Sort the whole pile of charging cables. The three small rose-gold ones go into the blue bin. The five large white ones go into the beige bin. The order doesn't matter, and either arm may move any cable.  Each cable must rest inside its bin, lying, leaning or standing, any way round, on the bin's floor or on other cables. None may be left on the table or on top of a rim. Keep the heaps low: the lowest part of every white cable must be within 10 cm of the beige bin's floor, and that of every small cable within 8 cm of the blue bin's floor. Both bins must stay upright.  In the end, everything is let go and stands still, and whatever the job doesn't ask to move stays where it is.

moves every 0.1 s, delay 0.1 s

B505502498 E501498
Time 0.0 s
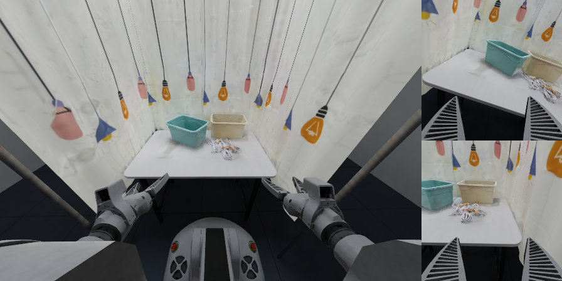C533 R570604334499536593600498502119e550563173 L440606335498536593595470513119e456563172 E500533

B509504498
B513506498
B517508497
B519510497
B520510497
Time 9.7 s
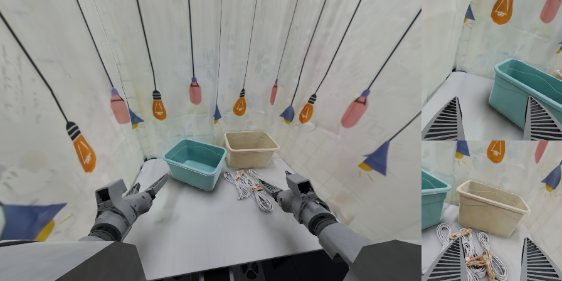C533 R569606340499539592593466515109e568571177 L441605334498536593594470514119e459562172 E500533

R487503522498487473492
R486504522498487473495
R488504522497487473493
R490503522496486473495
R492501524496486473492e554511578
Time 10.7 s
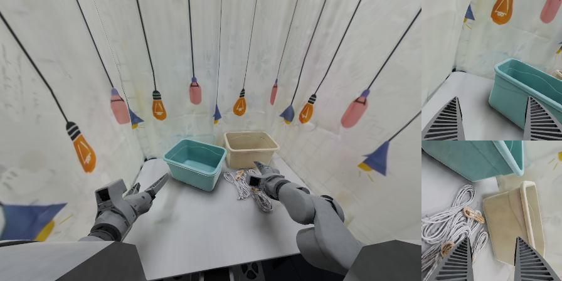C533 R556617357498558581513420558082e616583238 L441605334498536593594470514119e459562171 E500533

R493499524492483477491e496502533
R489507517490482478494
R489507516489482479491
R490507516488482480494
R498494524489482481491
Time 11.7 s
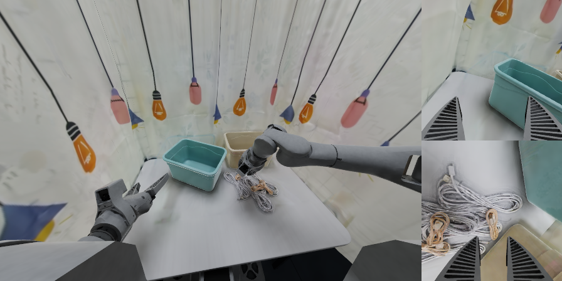C533 R548629368501591541428472563049e620555287 L441605334498536593594470514119e459563171 E500533

R496498509483486495493
R497493510486491497500
R498495506493496499500
R498494507
R498499500
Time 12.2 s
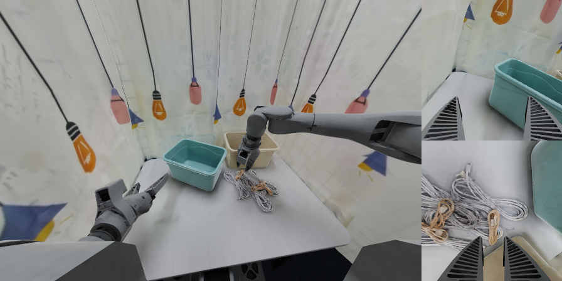C533 R547628371502598519416491554039e613544302 L441605334498536593594470514119e459563171 E500533

R499501498
R499501498
R498501498
R499501498
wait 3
R498509500499500498500
R497519501499500496500
R499529504500501494500
R500535505499501494500e483501514
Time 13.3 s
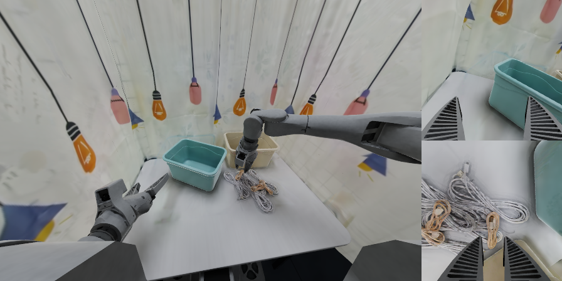C533 R546633372505598518416494554039e611545304 L441605334498536593594470514119e459563171 E500533

R500528503499501496500e488494511
R498510510
R499502507501500500461
R500501502501500500461
R500500501501500500483
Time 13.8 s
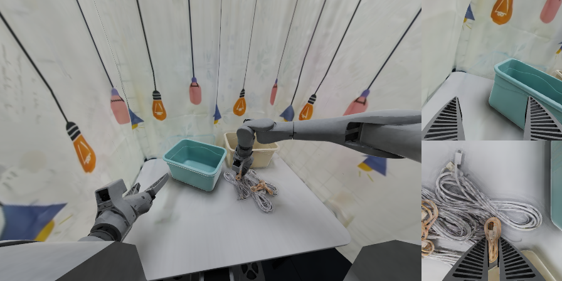C533 R546643373510598517416499555017e606545307 L441605334498536593594470514119e459563171 E500533

R501500501500500500486
R502500502500500500486
R501500501500500500486
R499490499
R499479497
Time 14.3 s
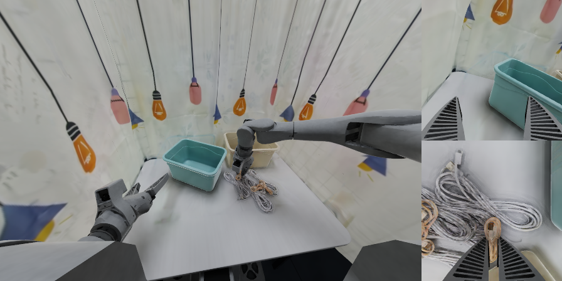C533 R546643373510598517416499554016e607544307 L441605334498536593594470514119e459563171 E500533

R497462495501502501490e507470503
R496451493501504501490e508463503
R494441499502507503490
R494443496501510504490
R495456496501510503490
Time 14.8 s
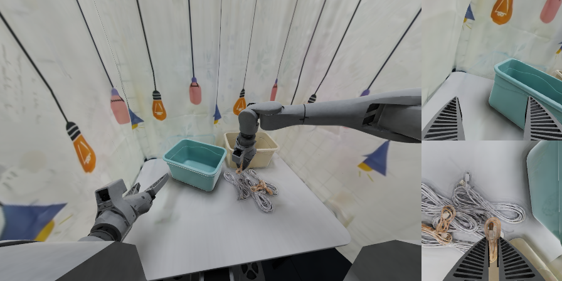C533 R544623368508598515420497560016e609533308 L441605334498536593594470514119e459563171 E500533

R496464500501508502490
R497480500500504502490
R499492502
hold
hold
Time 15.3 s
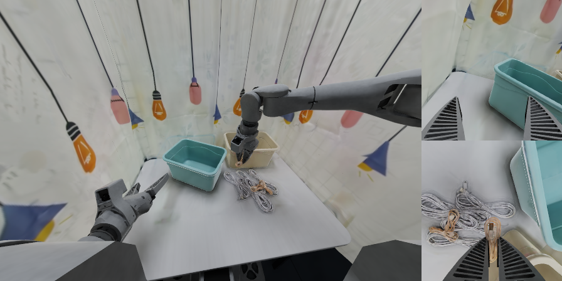C533 R542612367506599515426494567016e609523308 L441605334498536593594470514119e459563171 E500533

hold
R497486498500502501490
R495472496500504501490
R482461500500510503490e487466508
R467455505500514505490
R454468515501518505490
R445485517499520506490
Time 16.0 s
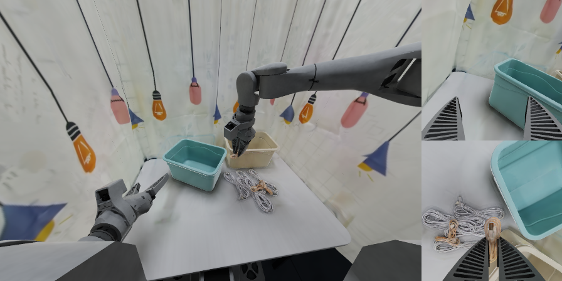C533 R533597367502599513439491579015e603514312 L441605334498536593594470514119e459563171 E500533

R441498516497521507490e445495525
R441504516497522507490e443498520
R446514519498522506490
R447526516497521506490
R462546508496518505490
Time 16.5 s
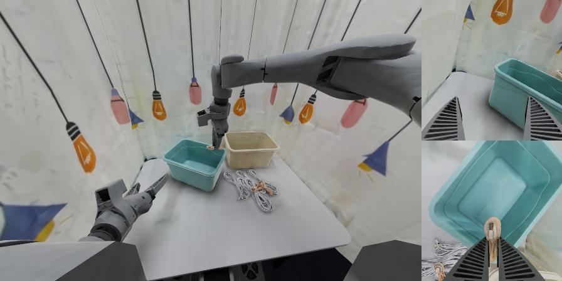C533 R505597378494599510476488596015e578515322 L441605334498536593594470514119e459563171 E500533

R474557504496516505490e471537503
R486563500496511504490e481538500
R493563502497507501490
R493564499497503501490
R492562500
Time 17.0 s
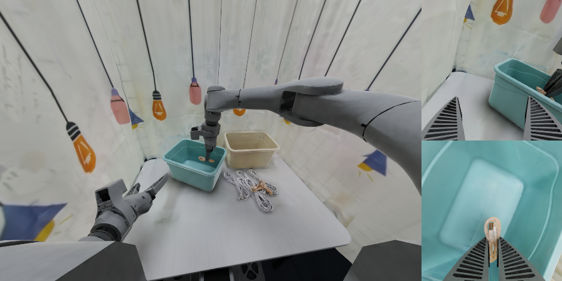C533 R495624382489599508498492600015e564533323 L441605334498536593594470514119e459563171 E500533

R495548500499500500515
R496534498499500499515
R498518499500499499513
R498507498
R500502500
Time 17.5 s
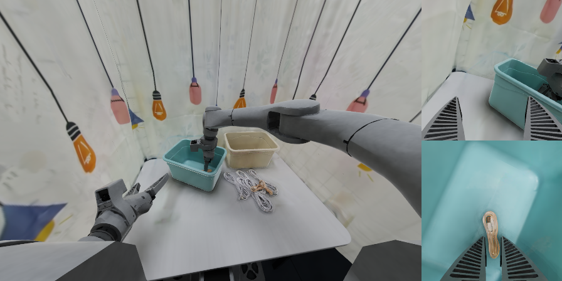C533 R493641383490599507498493600028e559544321 L441605334498536593594470514119e459563172 E500533

hold
hold
R500502500
hold
hold
hold
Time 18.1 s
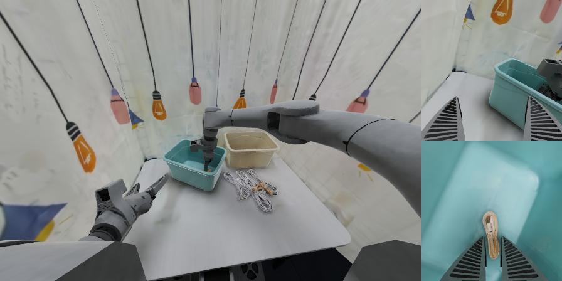C533 R493641383490599507497493600028e560543321 L441605334498536593594470514119e459563172 E500533

hold
R501485498
R503470497
R506449497
R507437496
R513433495501499500500
R519434493500497500500
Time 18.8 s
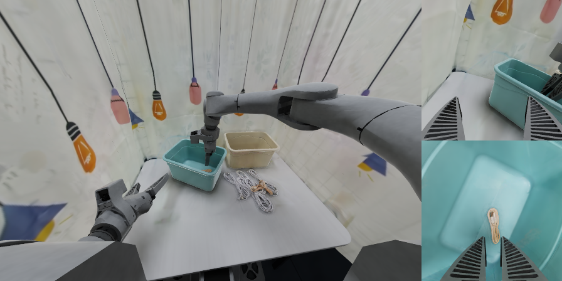C533 R496623379490599506496493600028e566532323 L441605334498536593594470514119e459563171 E500533

R529440489500496499500
R537446486500495498500
R546458481500494498500
R551466478500493499500e552460481
R556478476499493499506e554465475
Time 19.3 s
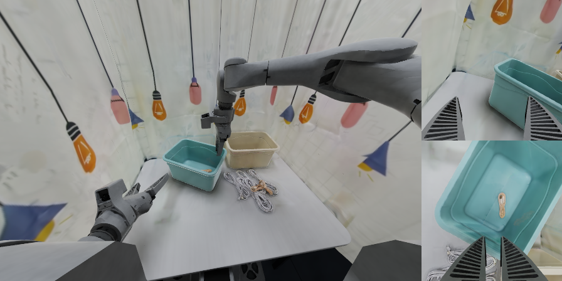C533 R514600370493600504486496599028e584514320 L441605334498536593594470514119e459563171 E500533

R556480480500493499506
R556490476499493499506
R557497477500493499500
R555508477499493499505
R551516478499493499500e538499463
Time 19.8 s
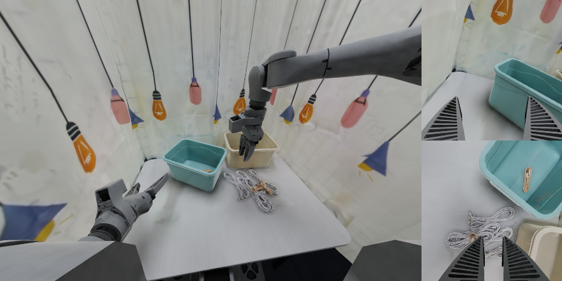C533 R543597358497600500472499596035e609506306 L441605334498536593594470514119e459563171 E500533

R543530481499494499505e530504468
R533536489501494500500
R523548490500495500500
R514556491499496500500
R507551493
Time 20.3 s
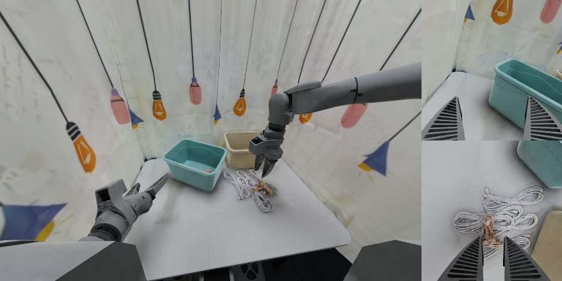C533 R562617350500600499462501593039e622512294 L441605334498536593594470514119e459563172 E500533

R502542495
R500522498
R500508498
hold
hold
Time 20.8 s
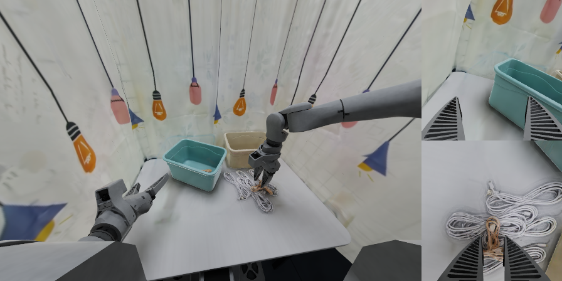C533 R564631348500600498461502592039e622518295 L441605334498536593594470514119e459563172 E500533

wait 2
R501512501
R502525501
R502527498
R501523497
R501513498499499500461
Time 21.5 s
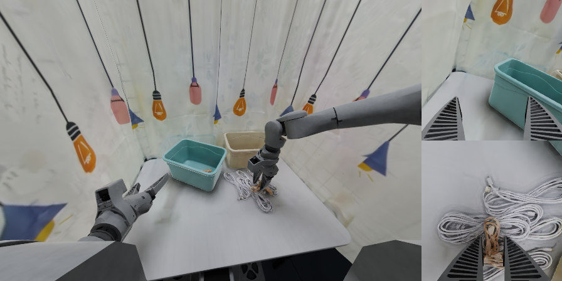C533 R564639349500600498461501592039e621521296 L441605334498536593594470514119e459563172 E500533

R500505498499499500461
R501502495499500500481
R501502495499500500484
R501502495499501500484
R501501495499501500484
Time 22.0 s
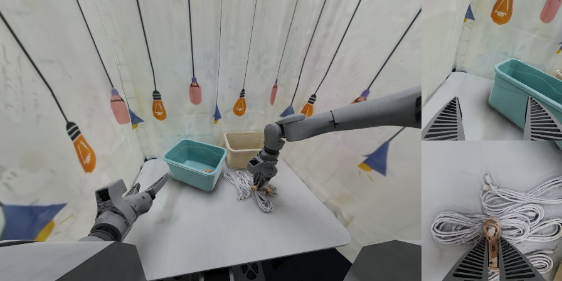C533 R564641350499600499460500592017e621522296 L441605334498536593594470514119e459563172 E500533

R501486495
R501471495
R500449499499502500490
R499435502500503501490
R498438506501503502490
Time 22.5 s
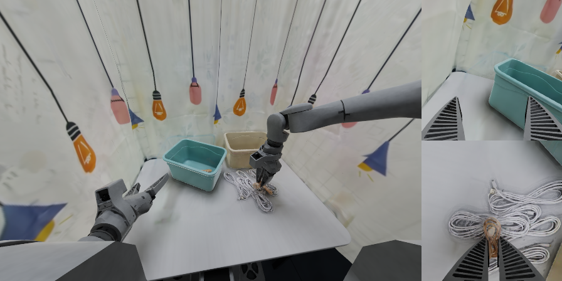C533 R565628348500600496461503592017e622517294 L441605334498536593594470514119e459563172 E500533

R498449504501504502490
R498471503
R499489502
R499496500
R499497500
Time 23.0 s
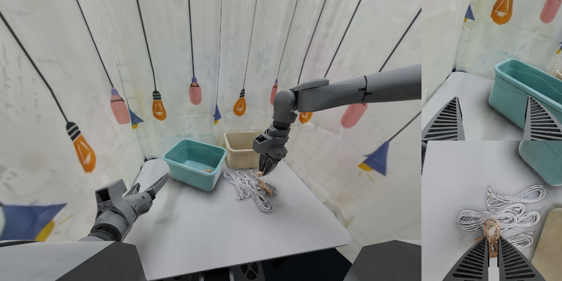C533 R564613349498600497464502593017e624511291 L441605334498536593594470514119e459563172 E500533

R499497500
R499497500
R499498500
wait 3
R497483501
R494468502500501501490
R477462512500503501490
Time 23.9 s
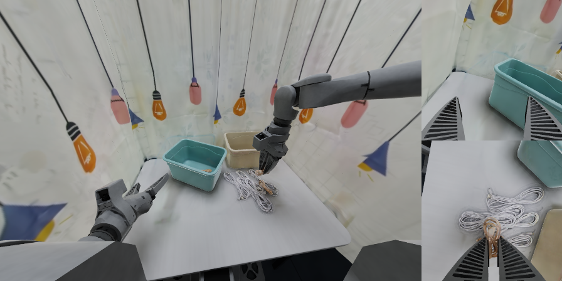C533 R563608349497600497465502594017e622509292 L441605334498536593594470514119e459563172 E500533

R460463519499505501490e470469528
R449480522499506501490e459474538
R443492528500506501490
R441503525498506502490
R439507523497507502490
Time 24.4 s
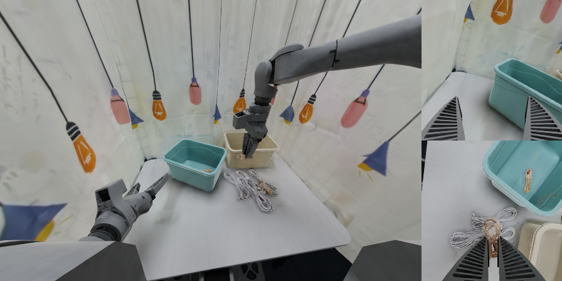C533 R539594359492600496475502597017e606500306 L441605334498536593594470514119e459563172 E500533

R439507522497507502490
R439507522497507502490
R439514521498507502490
R439520519497507502490
R450539512497506501490
